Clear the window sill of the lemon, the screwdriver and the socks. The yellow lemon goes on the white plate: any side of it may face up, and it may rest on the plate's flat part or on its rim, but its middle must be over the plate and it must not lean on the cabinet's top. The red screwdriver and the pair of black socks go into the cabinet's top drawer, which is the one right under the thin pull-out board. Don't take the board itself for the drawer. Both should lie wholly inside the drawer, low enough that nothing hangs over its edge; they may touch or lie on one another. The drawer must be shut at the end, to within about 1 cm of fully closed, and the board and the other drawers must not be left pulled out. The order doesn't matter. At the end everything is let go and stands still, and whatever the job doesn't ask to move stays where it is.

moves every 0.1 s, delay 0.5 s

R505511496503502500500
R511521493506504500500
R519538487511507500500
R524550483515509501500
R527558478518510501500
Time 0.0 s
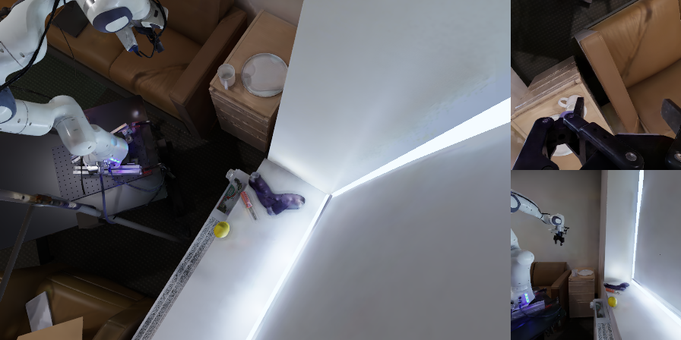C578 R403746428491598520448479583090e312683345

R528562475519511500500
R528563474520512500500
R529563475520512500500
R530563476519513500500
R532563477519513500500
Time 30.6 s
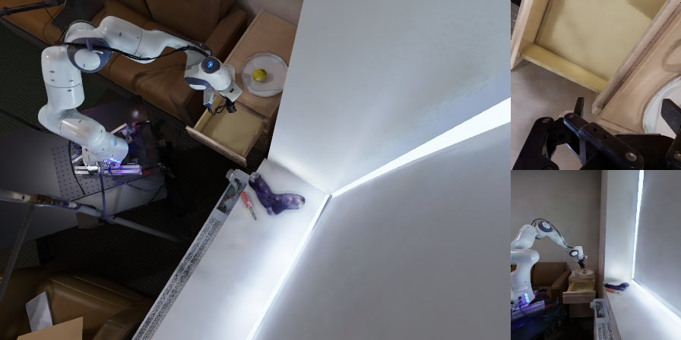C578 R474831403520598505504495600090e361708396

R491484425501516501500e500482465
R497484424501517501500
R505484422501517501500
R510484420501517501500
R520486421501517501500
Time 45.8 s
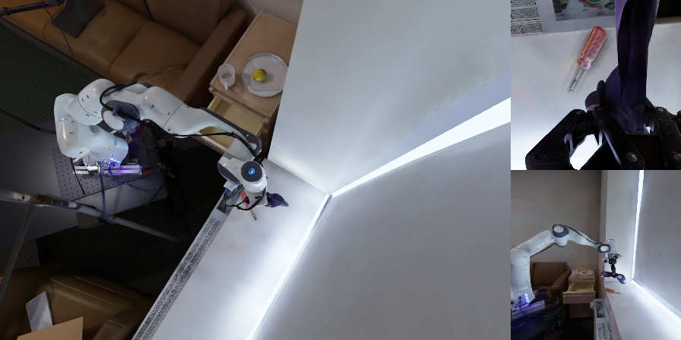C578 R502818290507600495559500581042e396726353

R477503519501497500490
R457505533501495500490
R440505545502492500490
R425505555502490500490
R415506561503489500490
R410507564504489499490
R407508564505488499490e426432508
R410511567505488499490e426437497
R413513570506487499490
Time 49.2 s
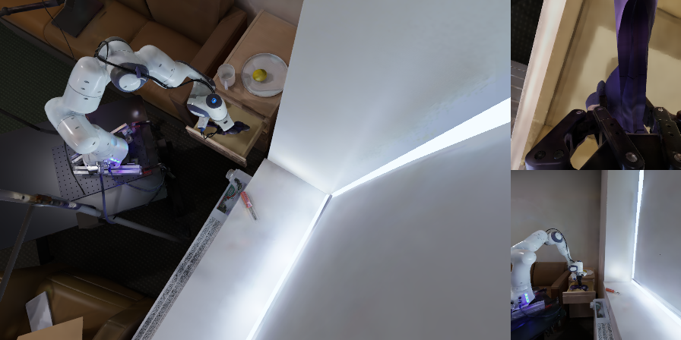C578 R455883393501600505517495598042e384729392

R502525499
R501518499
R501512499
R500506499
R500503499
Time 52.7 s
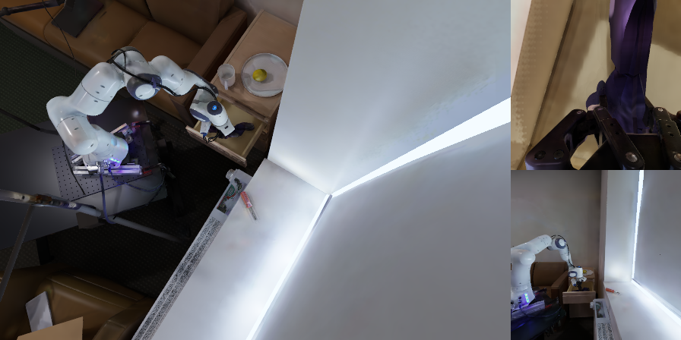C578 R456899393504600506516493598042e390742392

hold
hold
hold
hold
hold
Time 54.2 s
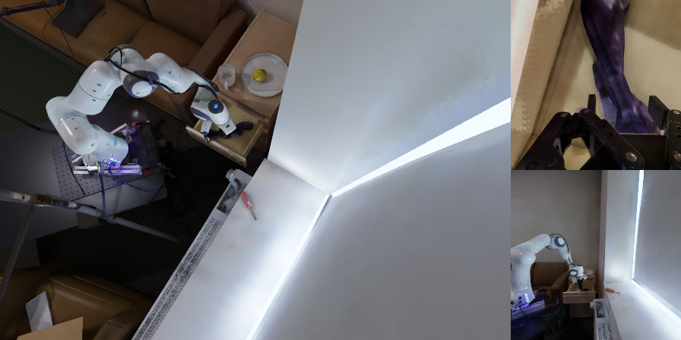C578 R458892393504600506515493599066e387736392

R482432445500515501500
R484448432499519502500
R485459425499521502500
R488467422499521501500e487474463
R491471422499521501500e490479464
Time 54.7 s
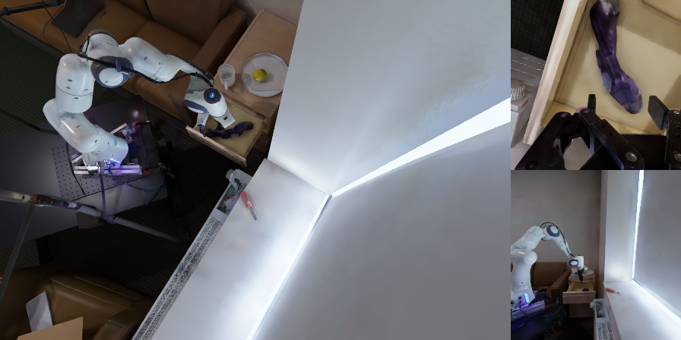C578 R458860388504600506516494599066e375714389

R497473422500521501500
R503473422500521500500
R513474421500522500500
R521475422499522500500
R533477423499522500500
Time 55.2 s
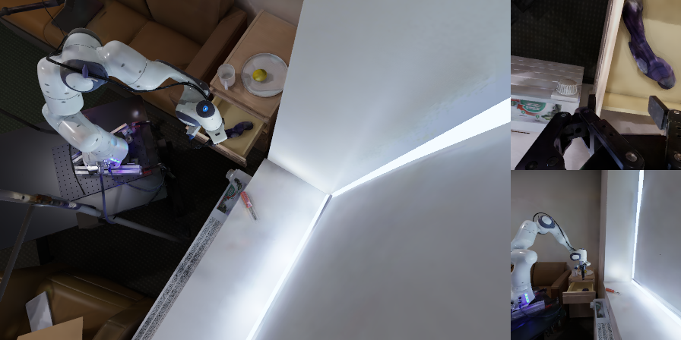C578 R454841361503600504539496592066e367700377

R543480423498522500500
R553486422497522501500
R560493422496522502500
R564500429495520502500
R567506436496519502500
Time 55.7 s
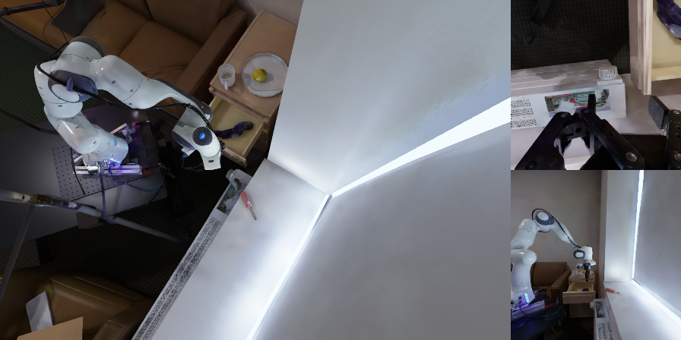C578 R454833331502600504564496577066e368697367

R562510449496515502500
R557512457497513502500
R548512467498510501500
R542510473499508500500e529538477
R532509483499505499500
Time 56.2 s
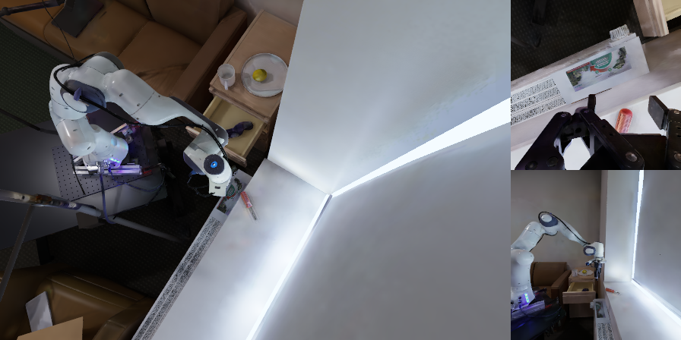C578 R468824304502600503583497556066e378704360

R524507490500503499500
R517506496
R514506499
R513506499
R512507498
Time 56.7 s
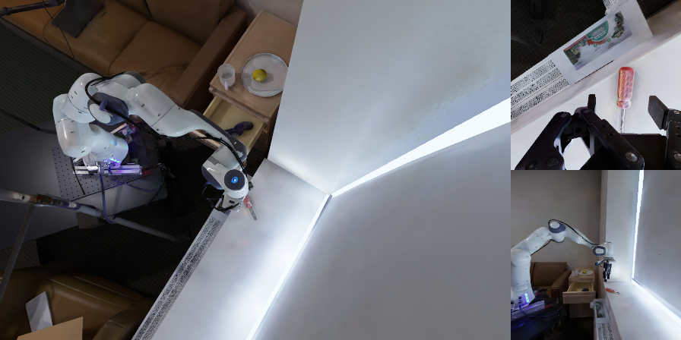C578 R481825289499600500590501543066e391717355

R510507497
R507506497
R504504498
R503501500
R501498502
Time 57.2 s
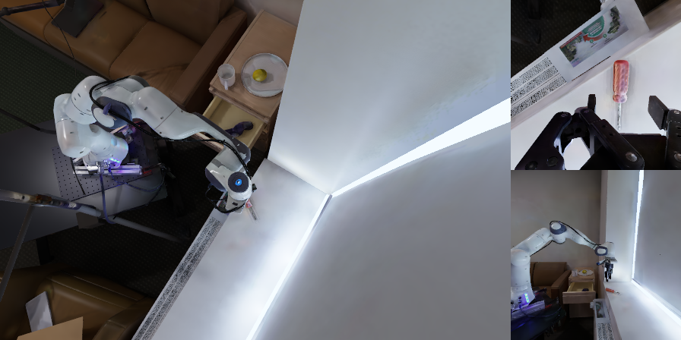C578 R484825288499600500591500542066e393720353

R500497502
R499497502
R498498501
R498498501
R498498501
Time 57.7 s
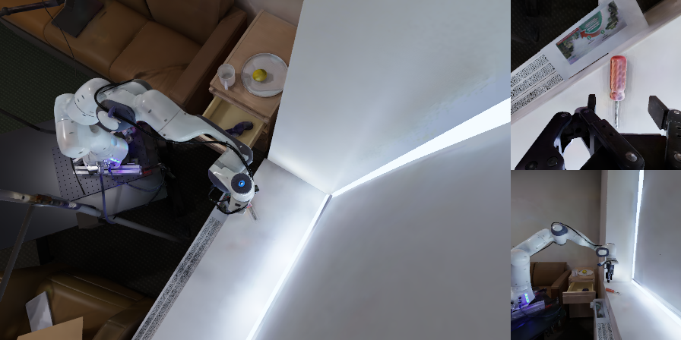C578 R487827287500600500591500542066e394723352

R498498501
R498498501
R498498501
R498498501
R498499501
R498499501
R498500500
R497501500
R497501500
R498501501
hold
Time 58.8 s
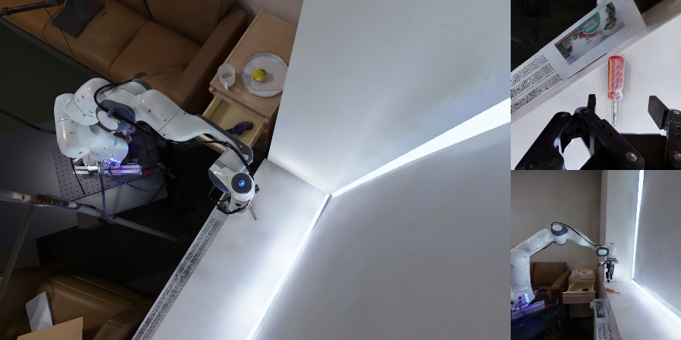C578 R487826288500600500591500542066e394722352

hold
hold
hold
R501508500
R501515499
R503525498499499500500
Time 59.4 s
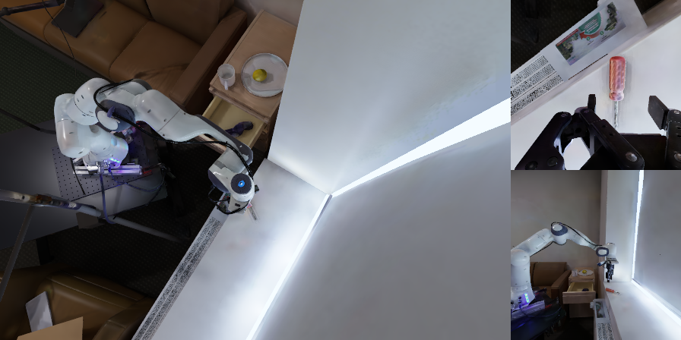C578 R486827288500600501591500541066e394722352

R505534496499498499500
R507539494498497499500
R508542492498496499500
R508540491499496499500
R508536490499496499500
R509531490499497499500
R510528490499497499500
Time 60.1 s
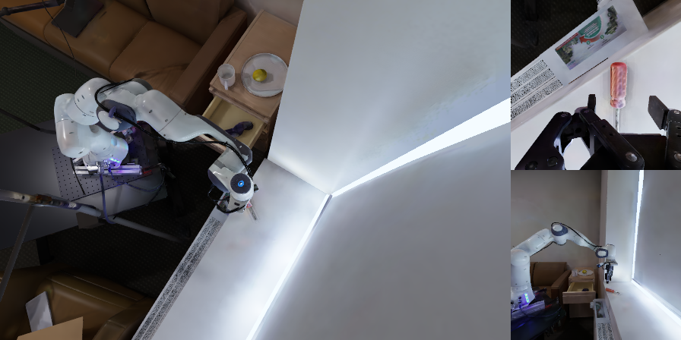C578 R486831289499600501591500541066e395723352

R511525491499497498500
R512523491499497498500
R512522491499497498500
R512521491500497499500
R512521491500497499500
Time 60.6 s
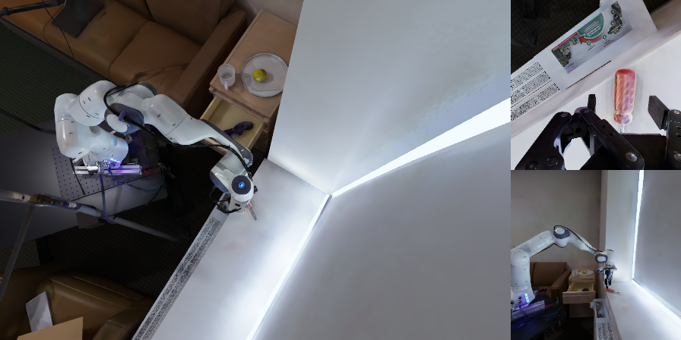C578 R485842289499600501591501542066e397728352

R512521491500497499500
R512518491499497498500
R512515491499497498500
R512511492499497498500
R511509492500497499500
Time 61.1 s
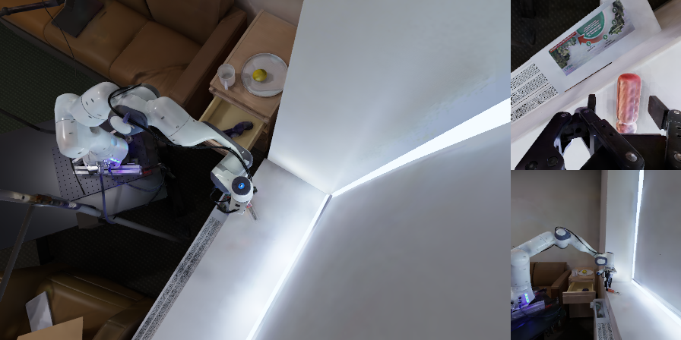C578 R485848289499600501591501542066e398731352

R511508492500497499500
R511509492500497499500
R510508493
R508507495
R505503498
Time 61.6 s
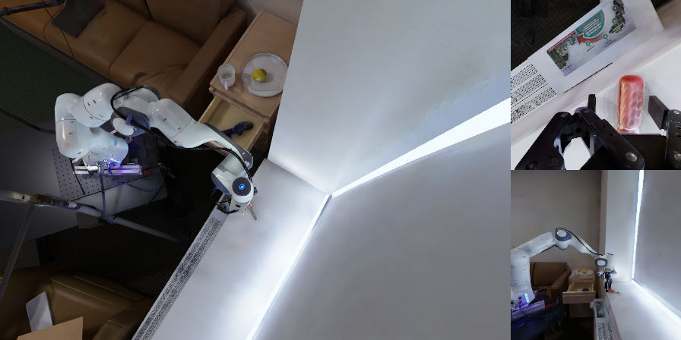C578 R485851289499600500591501542066e399733351

R503500500
R501498502
R499497502
R498497502
R497498502
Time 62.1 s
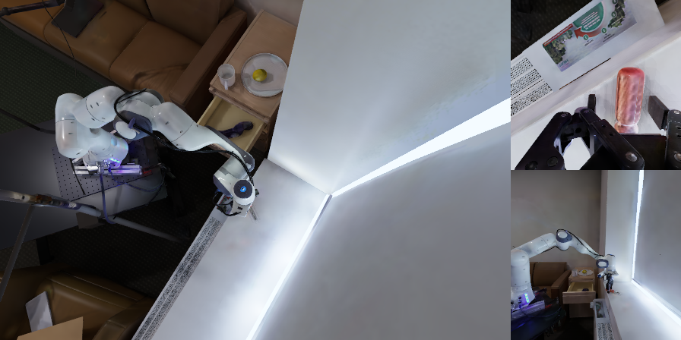C578 R487853287500600500590500544066e400736349

R497498502
R497498502
R497497501
R498497501
R498497501
R498497501
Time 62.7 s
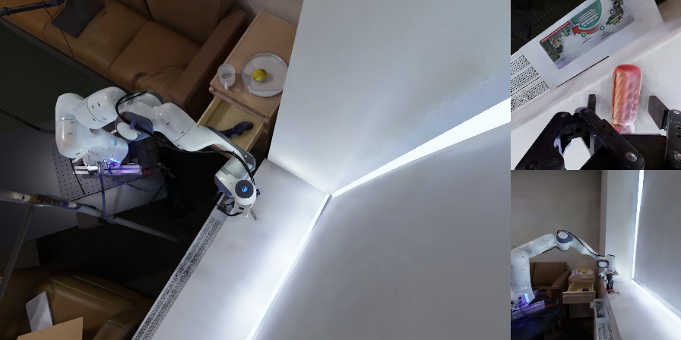C578 R488853287500600500589500545066e401737349

R498498500
R497499500
R497500500
R497501500
R497501500
R498500501
hold
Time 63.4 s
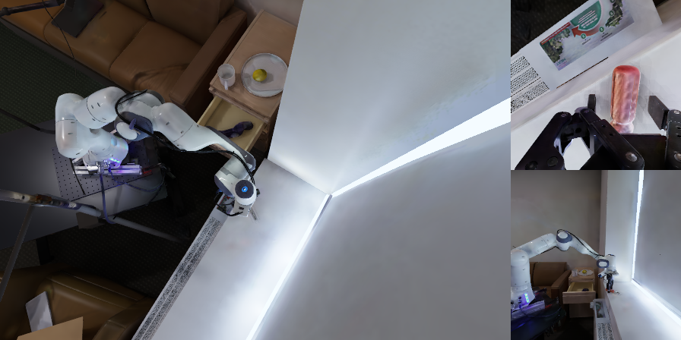C578 R488853287500600501589500545066e401736349

hold
hold
hold
hold
hold
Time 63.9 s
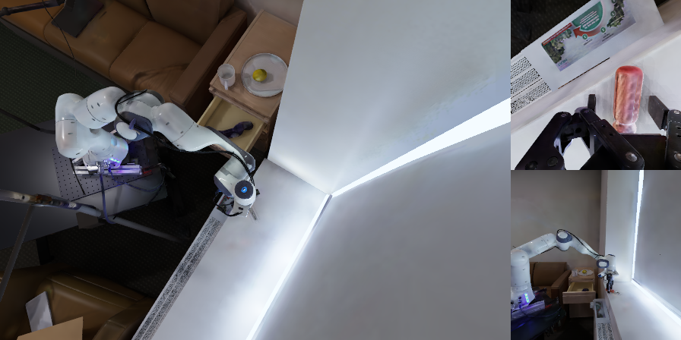C578 R488853287500600501590500544066e401736349

hold
R501500498
R501500498
R501500498499500499460
R501501498499500499460
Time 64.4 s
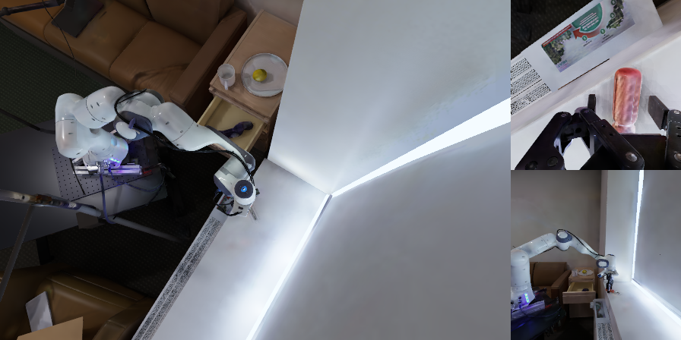C578 R488853287500600501590500545066e400736349

R500501499499500500460
R500501500500500500460
R500500500500500500468
R500500500500500500472
R500500500500500500472
R500500500500500500471
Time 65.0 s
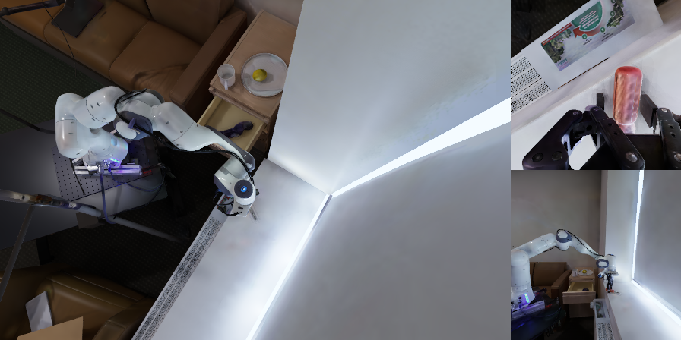C578 R488853287500600500590500544040e400736349

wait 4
R500486500
R500472500
R495452510500499500490
R488438522501497500490
R474447545503490500490
R461461564505484500490
R451482576506479500490
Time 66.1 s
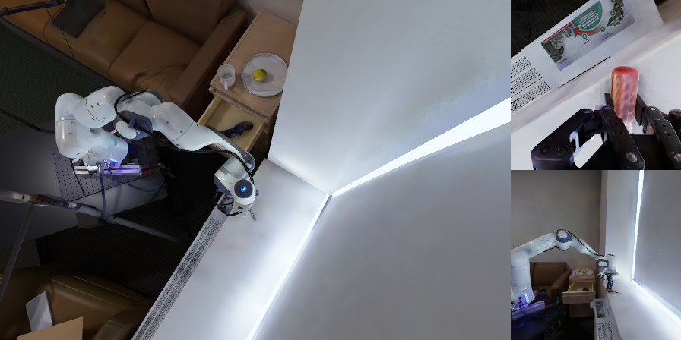C578 R488852287500600500590500545029e400734350

R448496579505478500490
R449504578504477499490
R452507577504476498490e459457510
R457509577504476497490e462463504
R461509576504476496490
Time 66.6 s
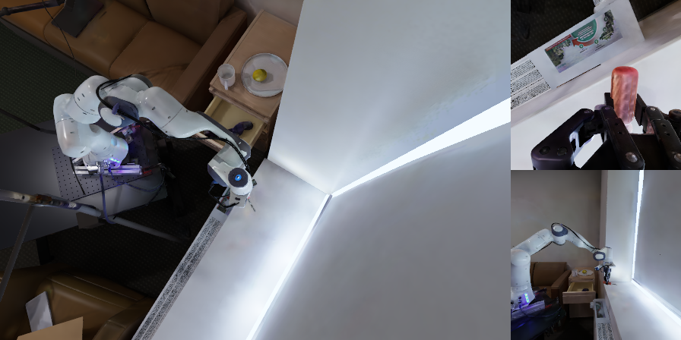C578 R485835298503600502585496552029e393721357

R466509575504477496490
R469511574504477496490
R474514574504478496490
R477517574505480496490
R481521574505481495490
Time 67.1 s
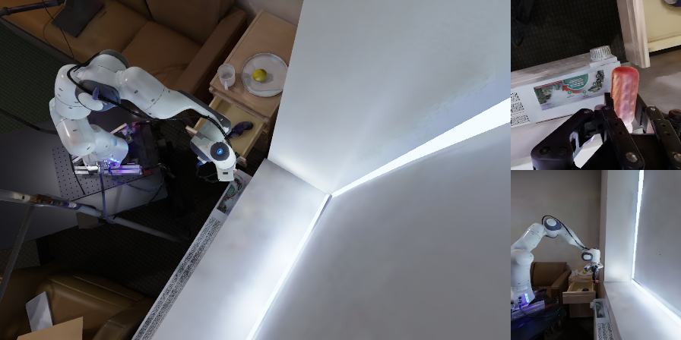C578 R468840329503600509568492573029e380707366

R483523574505481495490
R485525574505480495490
R486527573505480496490
R490535570505479496490
R493543568504479496490
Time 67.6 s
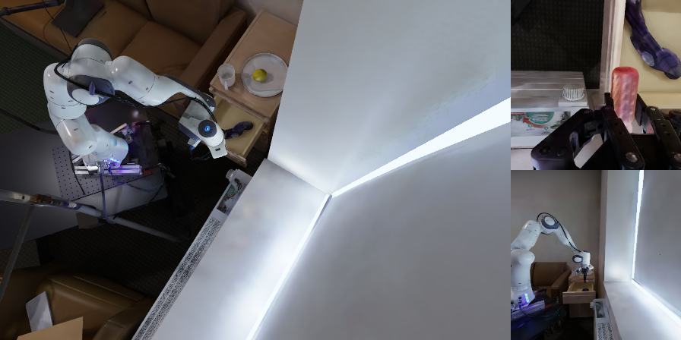C578 R455848358502599514546486588029e373702370

R499554560503483496490
R507562555503488497490e539549517
R515565545503493498490e543556514
R520567536503497498490
R524563527503500498490
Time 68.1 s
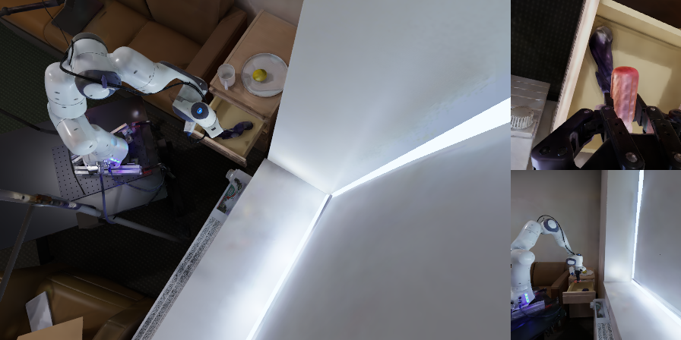C578 R444858387502598521521479596029e374705376

R526558522504501498490
R525551520504501499490
R525545519504501499490
R523539518504502498490
R522536518504502498490
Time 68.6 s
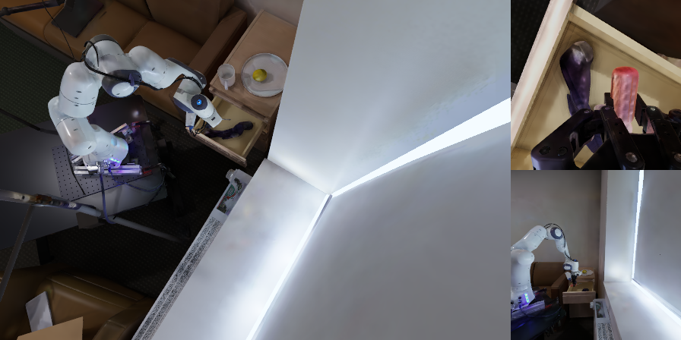C578 R440880404500598521506479598029e383719383

R520532517504501498490
R519530516504501498490
R518526514504501498490
R518524513504502499490
R517522512504502499490
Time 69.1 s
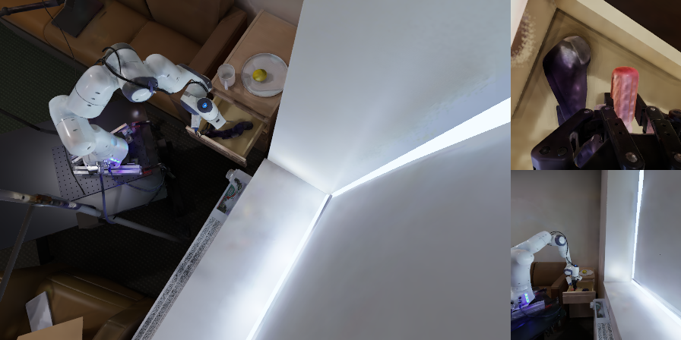C578 R442894408500598521506479598029e390733386

R517520512504502499490
R516519512504502499490
R515519512504502499490
R514515511504502499490
R513511510504502499490
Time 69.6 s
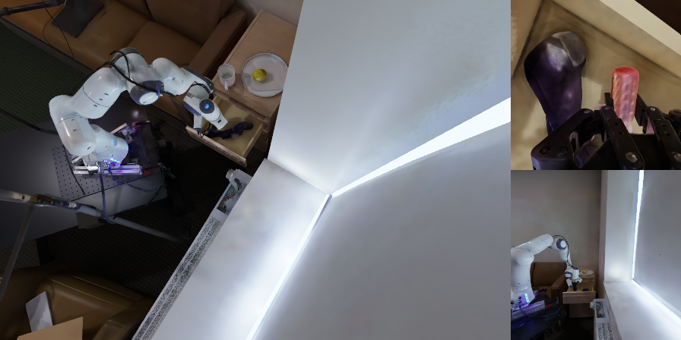C578 R443902410500598521506479598029e392741388

R513508509504502499490
R513506509504502499490
R513505508504502499490
R512505508503502499490
R511505506503502499490
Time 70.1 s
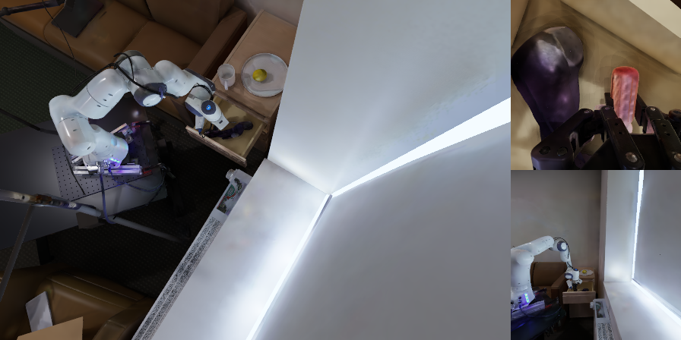C578 R444907411500598521506479598029e393745388

R507505504
R504504502
R501502501
hold
R498498501
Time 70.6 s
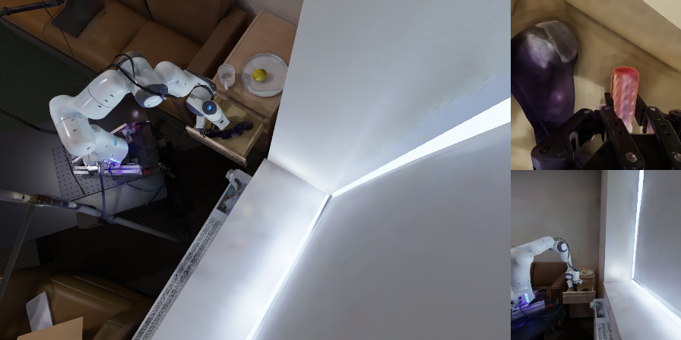C578 R446907413501597523507477597029e394747388

R498497500
R499498500
R499498499
R499498499
R498498499
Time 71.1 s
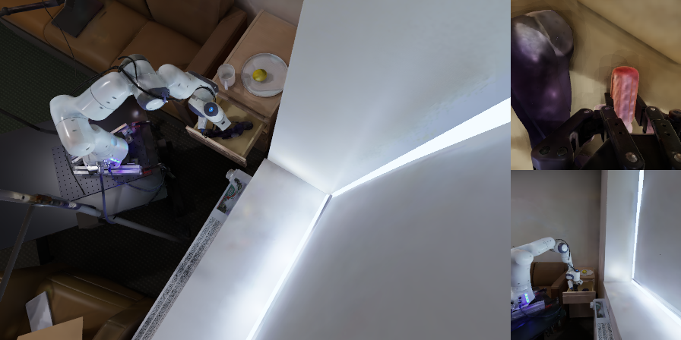C578 R448909414502597525508475597029e395749387

R499498499
R498498499
R498498499
R498498499
R499498499
R499498499
R499498498
R499498498
R498498498
R498498499
R498499499
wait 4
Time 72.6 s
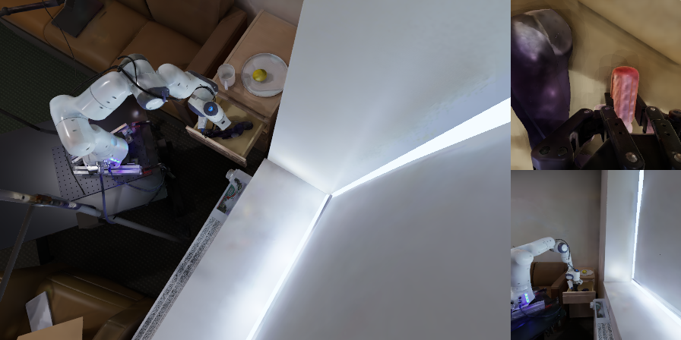C578 R448909414502597524507476597029e395749387

hold
R500500501500500500521
R500500501500500500521
R500500501500500500521
R500500501500500500514
hold
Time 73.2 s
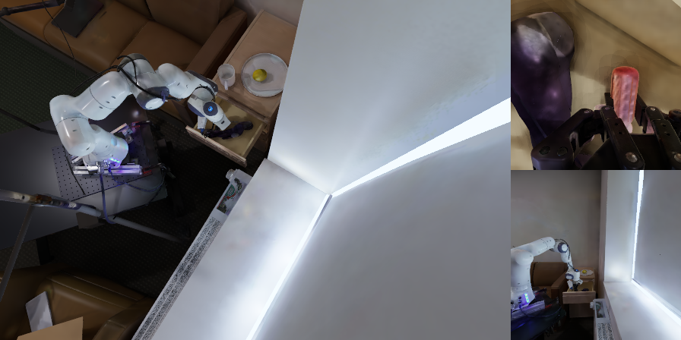C578 R448908413502597524507476597029e395748387

hold
hold
hold
hold
hold
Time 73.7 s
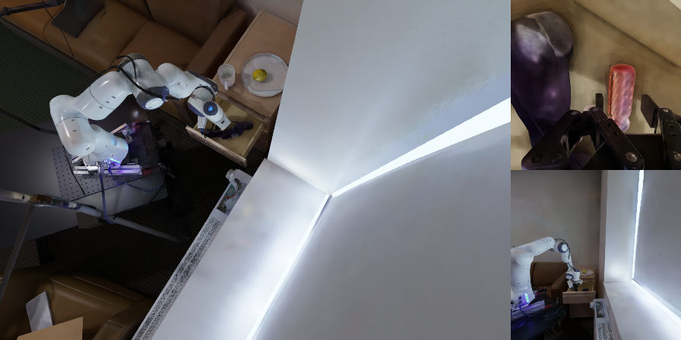C578 R448908414502597524507476597050e395748387

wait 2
R498489497501501500500
R496476494503503499500
R493457489505504499500
R491440485507504498500
R489426482509505497500
R488418479510505497500
R486419471510505497500
R485423463510506497500
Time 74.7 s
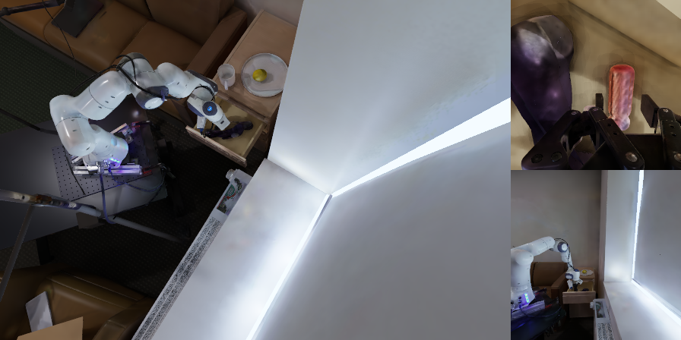C578 R447906413503597524509475596050e394745386

R483436451510506497500
R483448443511506497500
R485465435512506496500
R488477431512506496500
R491486430511505496500
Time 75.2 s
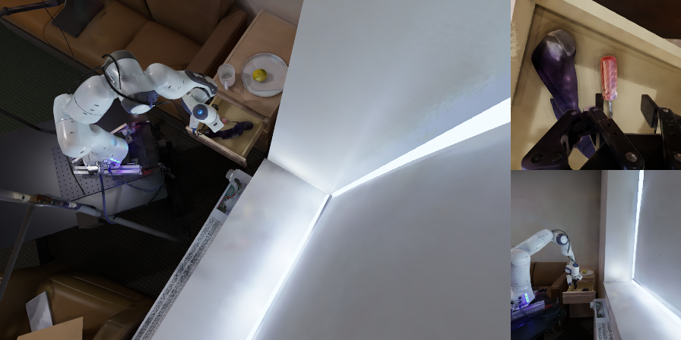C578 R445883406508594533517466592050e392725372

R493491430510505496500
R494496431510506495500
R495499432510506495500
R497514438511507494500
R498529444511507494500
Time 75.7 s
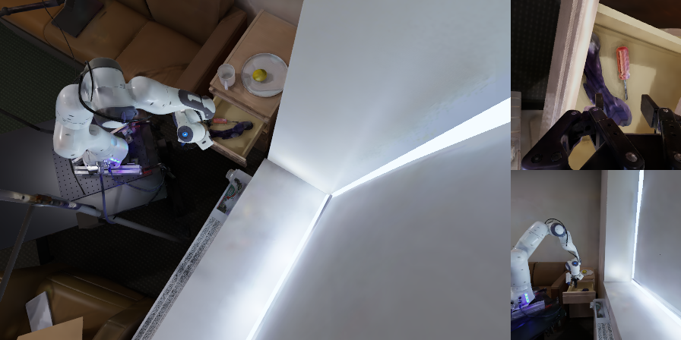C578 R439868382515589542525455586050e384709353

R500550461511507495500
R503569476510507495500
R509583489510506496500
R513592496509506496500
R520588507508505496500
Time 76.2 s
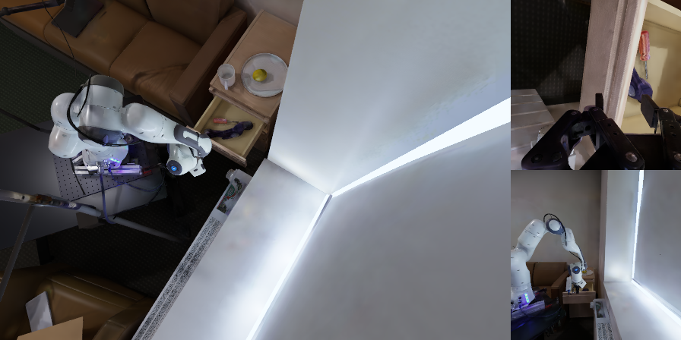C578 R435869355523583551532444576050e383709337

R526582516507505495500
R533559527505504495500
R538538536503502496500
R538520538501500497500
R536510536
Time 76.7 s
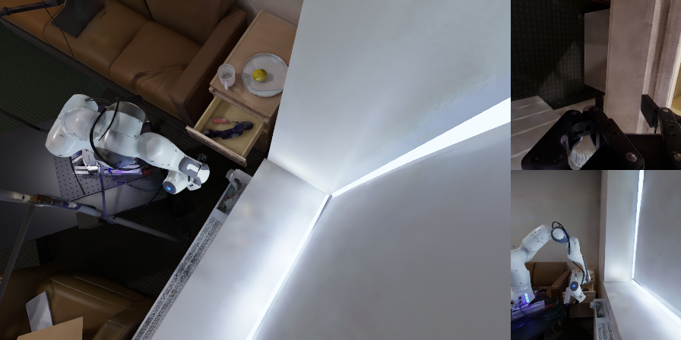C578 R431889348531575558537434565050e391725325

R531507531
R527507528
R526508530
R530508537
R535508546
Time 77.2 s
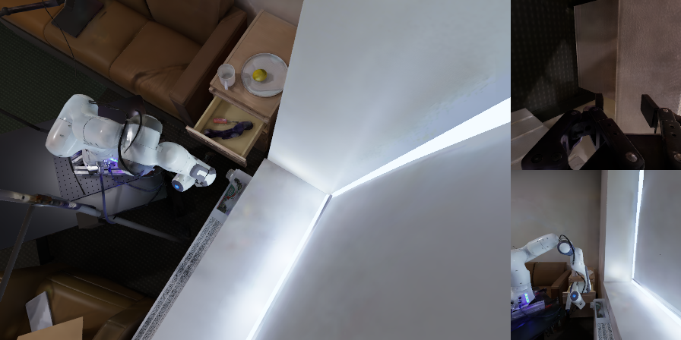C578 R439905358536570561537429559050e399745324

R540508553
R543508558
R544508560
R544508560
R544509559
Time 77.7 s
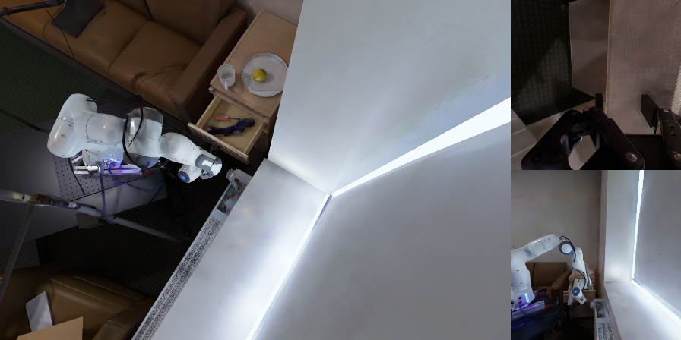C578 R446905368535572560536430562050e401745331

R543509557
R543509557502502499500
R540509552502503499500
R537509547502503499500
R532509539501503499500
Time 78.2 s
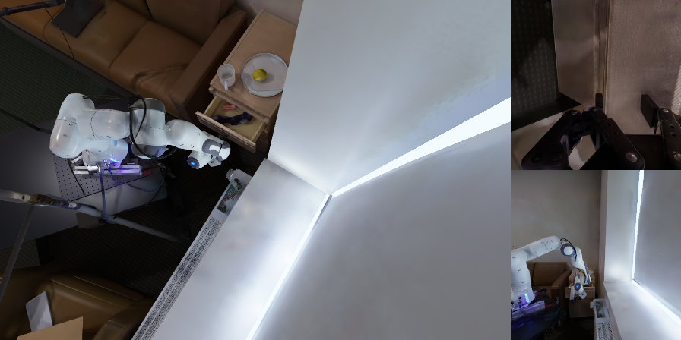C578 R457905386535572560536430562050e403749341

R528509533e501526521
R524509526
R522509522
R519509517
R517509514
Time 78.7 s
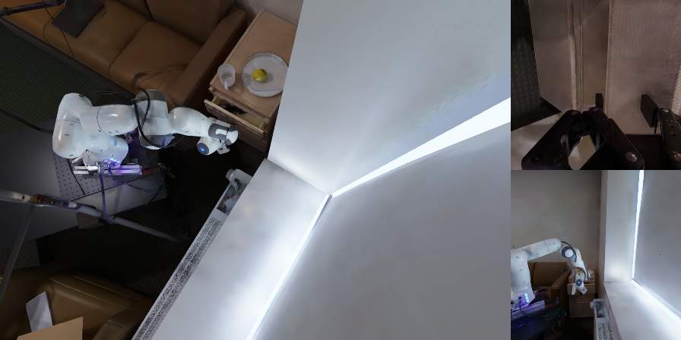C578 R467905403535571561536430562050e405754352

R516509511
R515509510
R513509508
R512509506
R512509505
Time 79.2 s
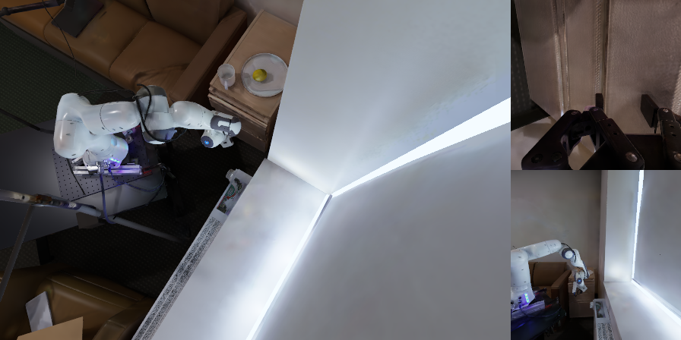C578 R472905411536571561536430562050e405757357

R511508504
R511508504
R511507504
R510504504
R508501503
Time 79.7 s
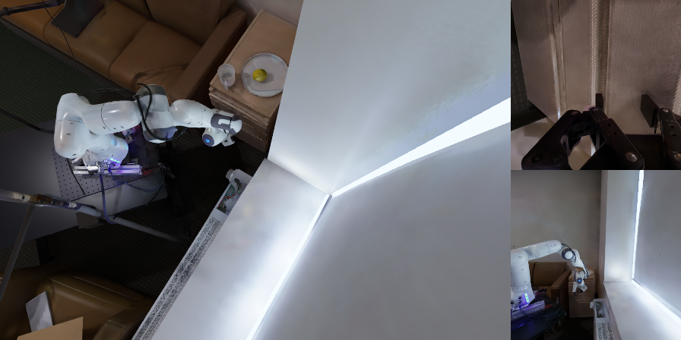C578 R473905413536571560536430561050e405759359

R506499501
R505497500
R503497499
R502497499
R502497499
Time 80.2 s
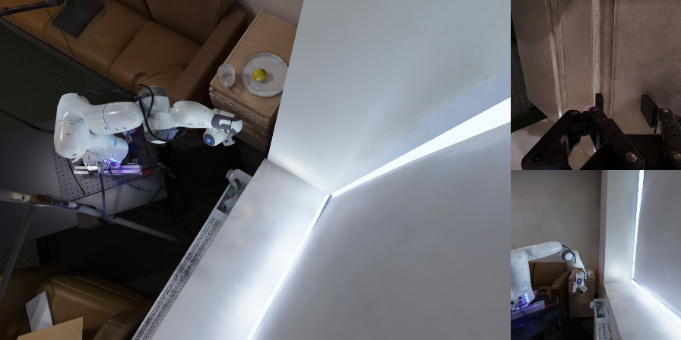C578 R474908414537571560537430561050e405762359

R501497499
R501497500
R500498500
R500498500
R493498488
